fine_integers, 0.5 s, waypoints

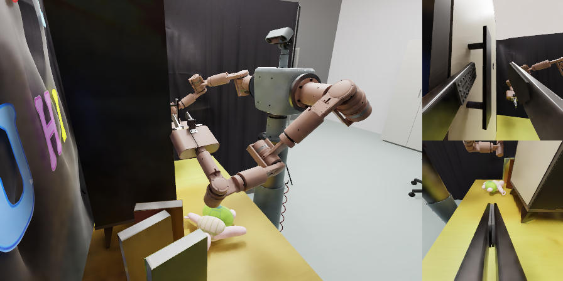R 431 -366 245, 0 94 -34, 100 0 0, 0. L 552 126 527, 16 -87 47, -98 -18 0, 48. Camera 718 923 724, -32 -88 -34, -94 34 0
43141,-36609,24531,-14632,-14621,-10261,0,55180,12585,52712,9331,-7821,15623,4828

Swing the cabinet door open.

43118,-36580,24532,-14638,-14604,-10272,0,51478,11743,52803,9490,-7496,16312,4662
